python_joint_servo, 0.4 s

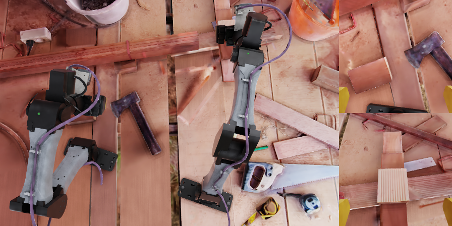R joints 6 119 109 -30 -10 -12, 572 -136 209, 73 26 -64, 37 -93 5, 93. L joints 9 50 65 -80 1 1, 168 255 217, 40 5 -91, 14 -99 0, 93. Camera 32 -79 1097, 20 7 -98, 32 -95 0
right.servo_j([0.110, 2.070, 1.897, -0.528, -0.174, -0.203])
right.gripper.move(0.093)
left.servo_j([0.161, 0.877, 1.127, -1.403, 0.010, 0.019])
left.gripper.move(0.093)

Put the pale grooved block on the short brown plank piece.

right.servo_j([0.106, 1.985, 1.853, -0.534, -0.170, -0.201])
